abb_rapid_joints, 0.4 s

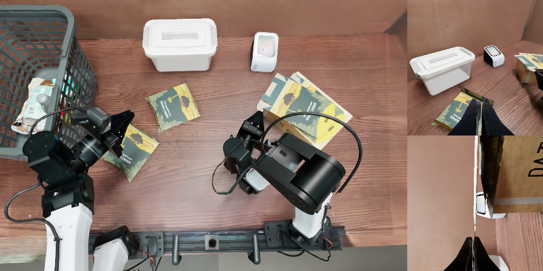R joints 40 115 26 75 73 104, 350 -170 109, 85 -53 -5, -3 5 -100, 1. L joints 17 56 32 8 58 12, 306 189 266, 73 -66 -14, -67 -74 1, 0. Camera 60 29 792, 33 -3 -94, -8 -100 0
T_ROB_R: MoveAbsJ [39.8,115.4,26.1,74.6,72.6,104.0], vmax, fine, tool0;
T_ROB_R: g_MoveTo 0.8;
T_ROB_L: MoveAbsJ [16.9,56.1,31.5,8.4,57.7,12.4], vmax, fine, tool0;
T_ROB_L: g_MoveTo 0.0;

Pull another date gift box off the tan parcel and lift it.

T_ROB_R: MoveAbsJ [42.2,111.7,17.8,79.1,61.2,100.9], vmax, fine, tool0;
T_ROB_R: g_MoveTo 0.0;
